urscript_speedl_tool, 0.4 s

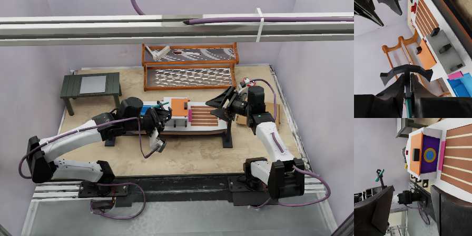R 140 925 869, -77 24 59, 35 93 8, 61. L -41 898 799, 83 41 38, -41 91 -8, 8. Camera 1172, 0 75 66, 100 0 0

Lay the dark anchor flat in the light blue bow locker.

speedl(in_tool([-0.008, -0.115, 0.063, 0.18, -0.40, -0.05]), a=5) # right
rq_move(75) # right
speedl(in_tool([-0.015, -0.031, 0.004, 0.34, 0.17, 0.16]), a=5) # left
rq_move(255) # left
